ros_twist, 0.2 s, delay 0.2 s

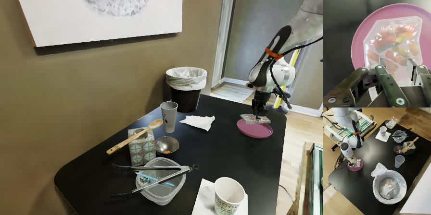R 337 -353 77, -1 1 -100, -58 81 2, 36. Camera 224 581 567, 60 -65 -47, -75 -66 -3

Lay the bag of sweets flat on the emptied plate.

twist: {linear: {x: 0.000, y: 0.003, z: 0.001}, angular: {x: 0.00, y: 0.00, z: 0.00}}
gripper: {position: 0.000}
